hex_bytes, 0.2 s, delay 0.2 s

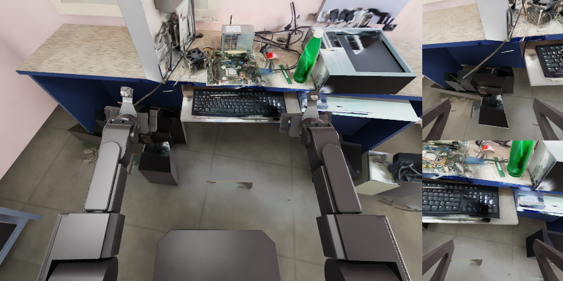R 298 513 390, 10 55 83, 99 -12 -4, 99. L -249 497 398, -9 51 86, 99 16 1, 100. Base. Camera 603, 0 87 50, 100 0 0

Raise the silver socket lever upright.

80080080080080080002C80080080080080080002E8707CA829
